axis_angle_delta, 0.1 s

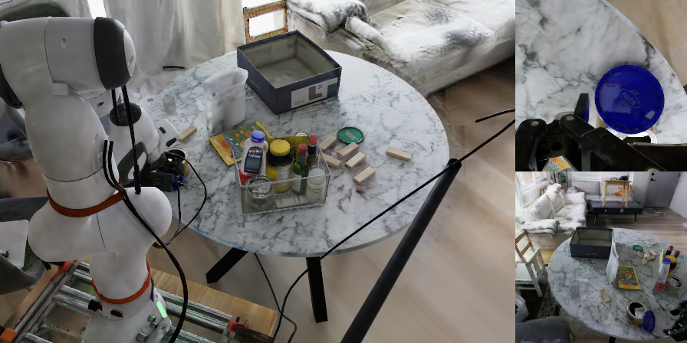R 354 116 99, 33 9 -94, -23 97 1, 85. Camera -408 -471 1058, 65 25 -71, 36 -93 -1

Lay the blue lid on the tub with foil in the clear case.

position: 0.7 0.3 -0.9; rotation: -0.06 -0.90 -0.43 1.2
